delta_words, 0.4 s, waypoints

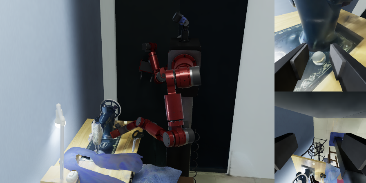R 72 718 2272, -22 97 4, 97 22 -10, 78. L -142 901 1662, -57 60 56, 70 0 71, 36. Camera 932, 0 34 94, 100 0 0

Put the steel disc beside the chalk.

L left 2 down 10 away 1 tipaway 0
